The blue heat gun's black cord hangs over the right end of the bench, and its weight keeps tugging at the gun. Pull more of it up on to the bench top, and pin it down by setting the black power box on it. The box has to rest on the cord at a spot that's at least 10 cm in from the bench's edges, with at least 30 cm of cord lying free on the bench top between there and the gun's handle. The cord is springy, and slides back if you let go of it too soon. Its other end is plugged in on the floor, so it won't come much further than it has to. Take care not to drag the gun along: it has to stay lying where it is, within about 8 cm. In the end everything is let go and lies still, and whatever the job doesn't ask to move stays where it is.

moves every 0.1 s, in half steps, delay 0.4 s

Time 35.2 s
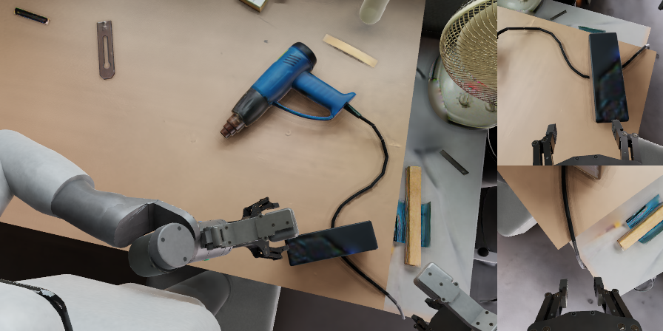C577 R574696218477597512572508569034e550608145 L506680258565574514521500402072e395646283

hold
hold
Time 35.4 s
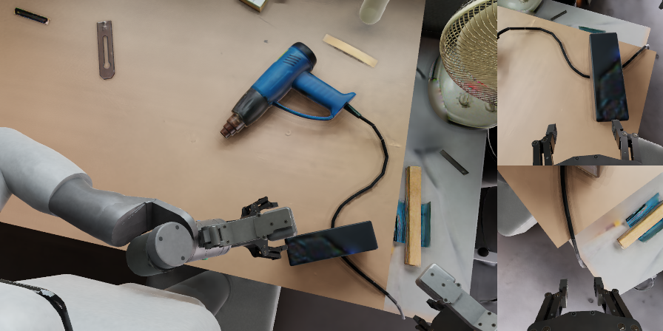C577 R575695218477597512572508569034e550608145 L506679259565574514521500402072e394645283

hold
hold
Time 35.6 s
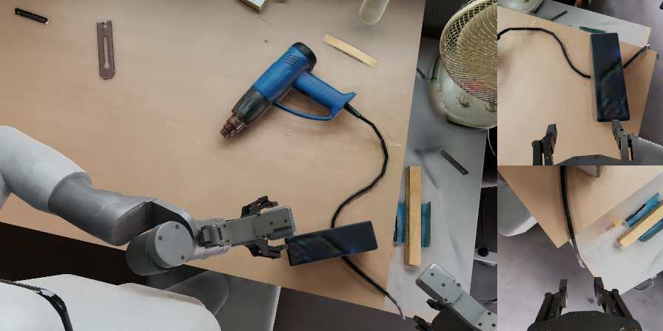C577 R575695218477597512572508569034e550608145 L506679259565574514521500402072e394645283

hold
hold
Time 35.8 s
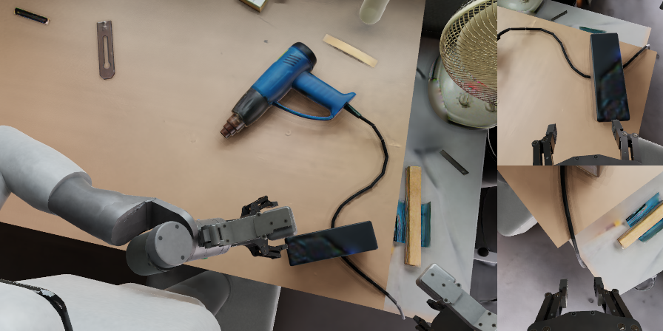C577 R575695218477597512572508569034e550608145 L506679259565574514521500402072e394644284

hold
hold
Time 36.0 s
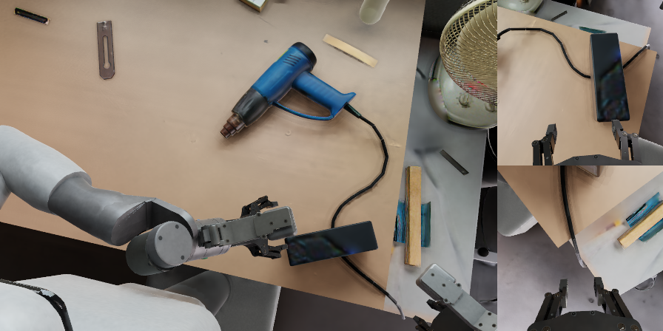C577 R575695218477597512572508569034e550608145 L506679259565574514521500402072e394644284

hold
hold
